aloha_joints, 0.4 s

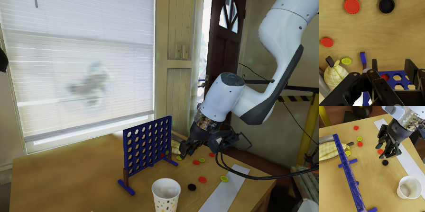R joints -10 11 14 -142 -73 164 97, 522 63 135, 40 -18 -90, 40 92 -1, 46. Camera 363 636 479, 43 -87 -25, -89 -45 1
[-0.169, 0.184, 0.243, -2.477, -1.279, 2.869, 1.699, 0.53]

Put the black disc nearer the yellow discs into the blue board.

[-0.302, 0.308, 0.384, -2.464, -0.766, 2.843, 1.190, 0.52]
